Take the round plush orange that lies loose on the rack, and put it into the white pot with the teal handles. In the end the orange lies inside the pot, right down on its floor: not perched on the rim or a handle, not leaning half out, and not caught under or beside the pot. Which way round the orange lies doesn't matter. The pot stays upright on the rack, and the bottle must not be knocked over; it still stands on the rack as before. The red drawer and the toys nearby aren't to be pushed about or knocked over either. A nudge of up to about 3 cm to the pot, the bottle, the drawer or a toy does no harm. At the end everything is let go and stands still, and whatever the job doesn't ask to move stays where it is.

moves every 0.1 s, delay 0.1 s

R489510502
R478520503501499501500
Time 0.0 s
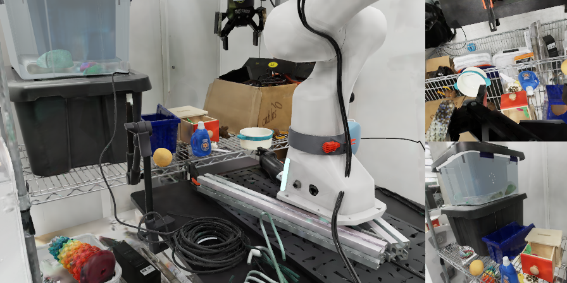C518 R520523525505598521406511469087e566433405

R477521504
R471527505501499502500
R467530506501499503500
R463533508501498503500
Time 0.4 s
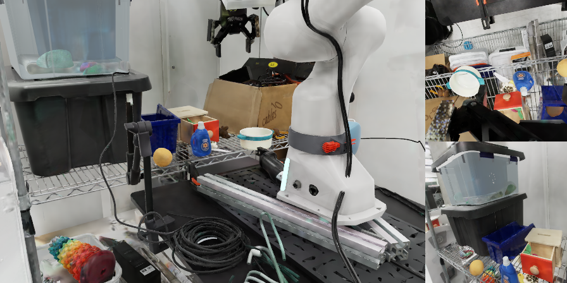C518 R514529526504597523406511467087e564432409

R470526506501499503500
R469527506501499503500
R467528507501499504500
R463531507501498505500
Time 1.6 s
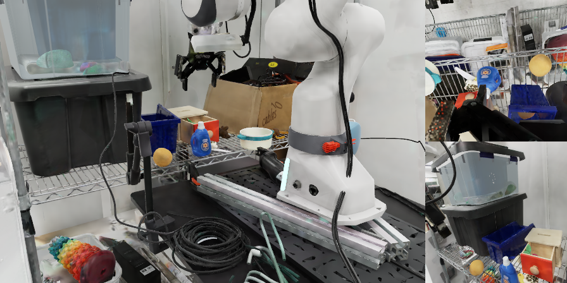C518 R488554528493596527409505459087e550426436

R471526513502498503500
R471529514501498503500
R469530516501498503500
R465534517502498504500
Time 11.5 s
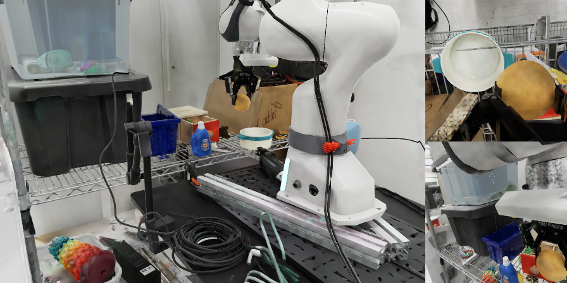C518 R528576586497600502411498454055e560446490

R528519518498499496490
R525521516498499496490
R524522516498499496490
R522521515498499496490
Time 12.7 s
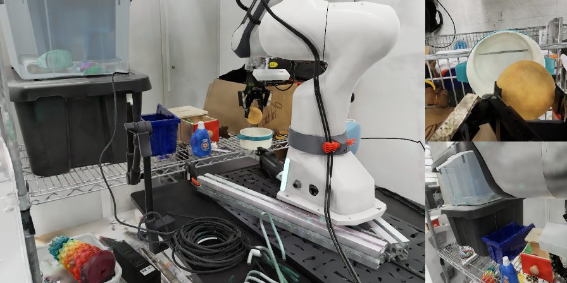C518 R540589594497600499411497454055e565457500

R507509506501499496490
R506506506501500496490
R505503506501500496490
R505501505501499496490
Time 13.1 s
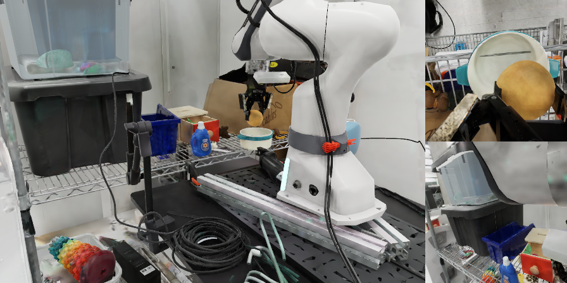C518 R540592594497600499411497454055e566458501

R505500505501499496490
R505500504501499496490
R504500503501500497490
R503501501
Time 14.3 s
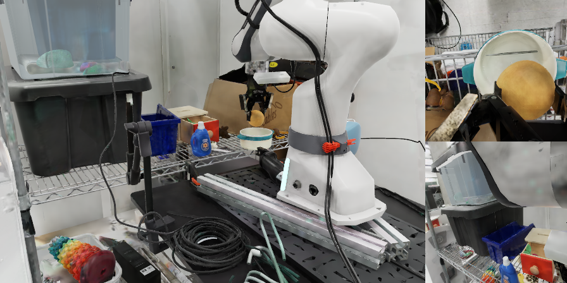C518 R542593595500600500412500453055e565459502

R500531501
R499529502
R499526503
R499523503
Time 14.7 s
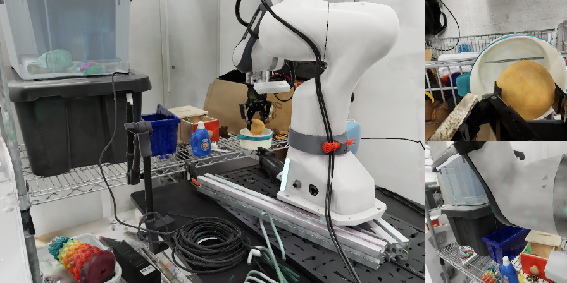C518 R542602594500600499412500453055e565464505

R499516504
R499513504
R500510504
R500510503
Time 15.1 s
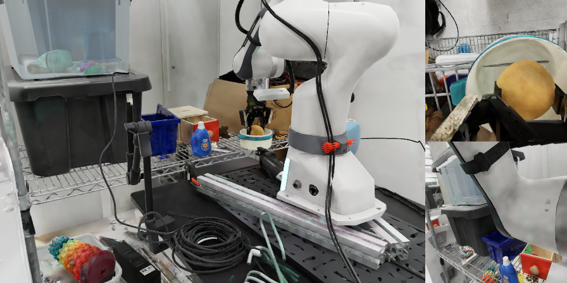C518 R542607595500600499412500453055e564467507

R500510502
R500511502
R499511502
R499509502
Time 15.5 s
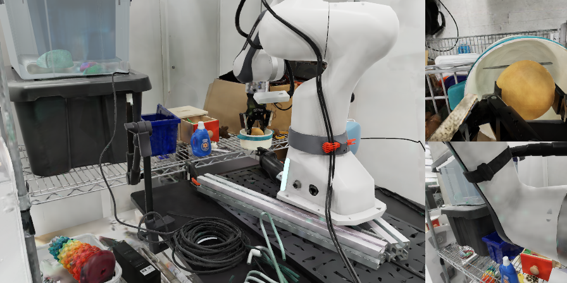C518 R542610595500600499412500453055e564469508

R499506502
R499503503
R500501503
R500501502
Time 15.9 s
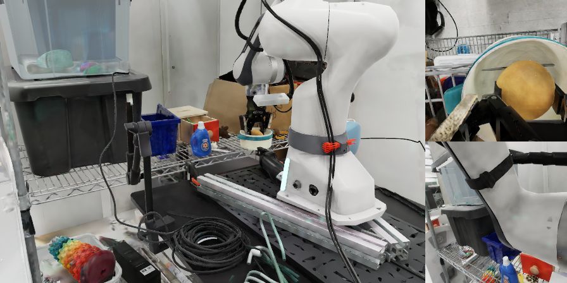C518 R542612595500600499412500453055e564470509

hold
hold
hold
hold
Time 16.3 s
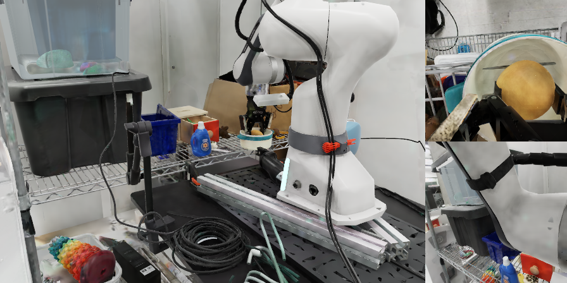C518 R542612595500600500412500453055e564470509

hold
hold
R500499500500500500520
R500499500500500500520
R500499500500500500520
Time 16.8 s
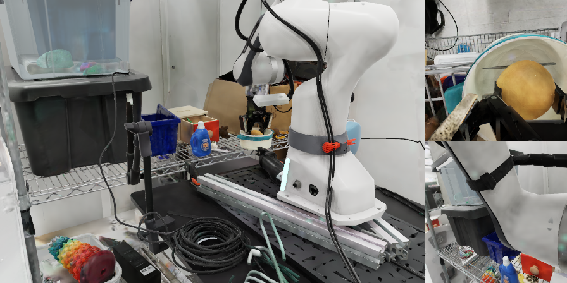C518 R542612595500600500412500453059e564470509

R500498500500500500513
R500491500
R500483500
R500470499
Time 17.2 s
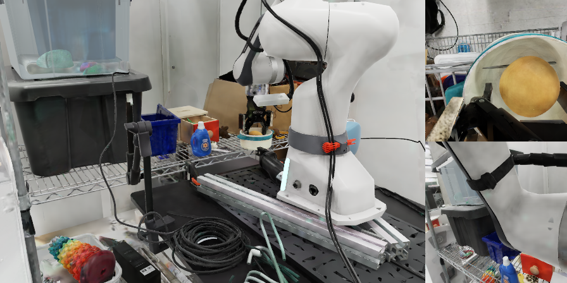C518 R542612596500600500412500453075e564470509

R500457497
R499443494
R499434488
R499430483496500501500
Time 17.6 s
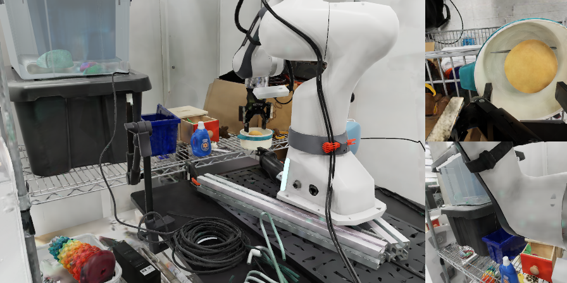C518 R542603600501600504411503454075e564466507

R500431479495499501500
R500450477495499501500
R500469477495498502500
R500486477495498502500
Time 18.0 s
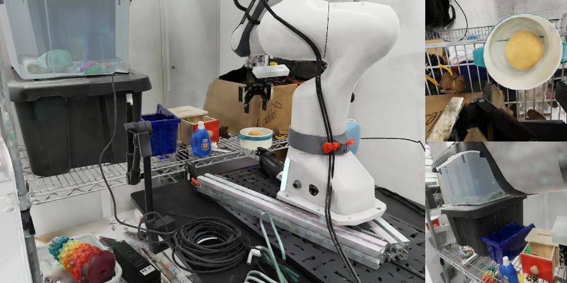C518 R542585601502600504411504455075e563457501

R499496478495498502500
R499498479495498502500
R499496481496498503500
R499494485496498502500
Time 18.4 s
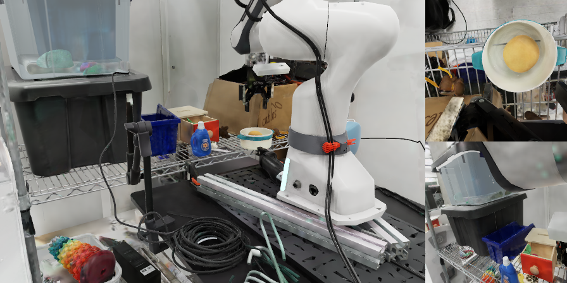C518 R542585598501600502411502454075e563455499

R500492490
R500493494
R499496498
hold
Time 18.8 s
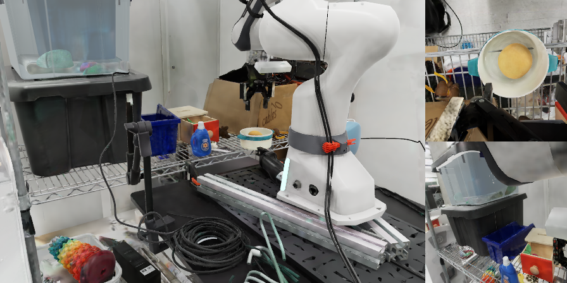C518 R542583595500600500412500453075e564454498

R500502501
R500503502
R500503502
R500503502
R500503502
R500502502
R500502503
R500502503
R500502503
R500502503
R500502503
R501501503
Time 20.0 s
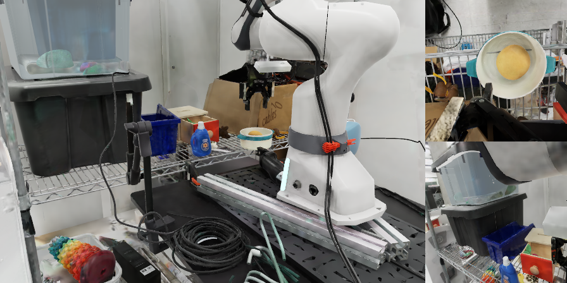C518 R542583595500600499412500453075e564453498

R501501503
R501500504
R500500503
R499500503
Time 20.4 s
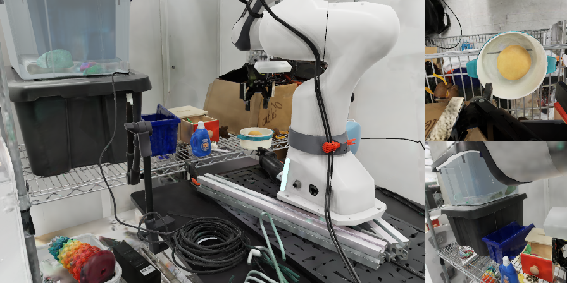C518 R542583595500600499412500453075e564454498

hold
hold
hold
hold
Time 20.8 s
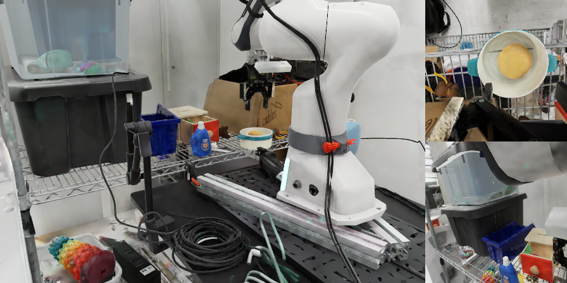C518 R542583595500600499412500453075e564454498

hold
hold
hold
hold
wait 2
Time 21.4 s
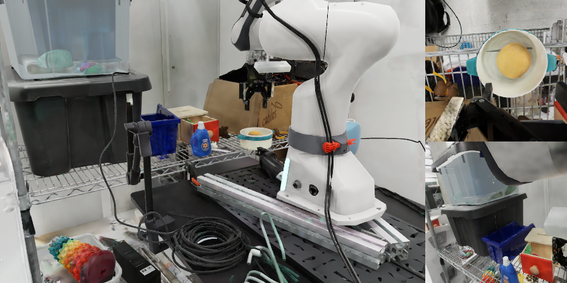C518 R542583595500600499412500453075e563454498

hold
hold
hold
hold
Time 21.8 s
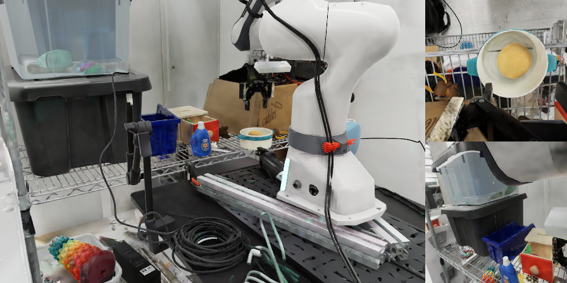C518 R542583595500600499412500453075e563454498

done
